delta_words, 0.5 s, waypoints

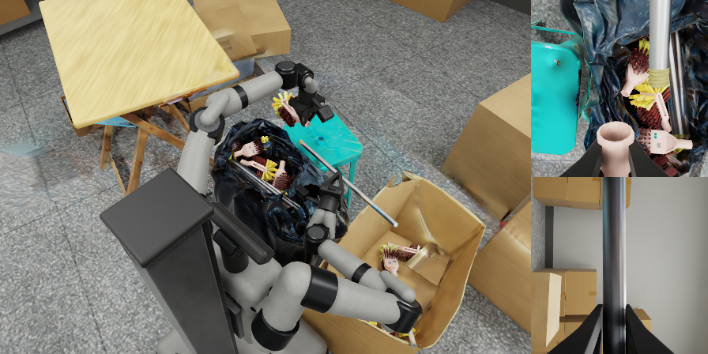R 226 953 720, 37 -11 92, -13 -99 -6, 14. L 130 909 911, 1 99 -10, -82 -5 -57, 13. Camera 1695, 0 80 60, 100 0 0

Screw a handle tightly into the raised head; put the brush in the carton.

R right 39 up 33 near 7 tipaway 14 cw 2 tipright 17 close 14 L right 0 close 13
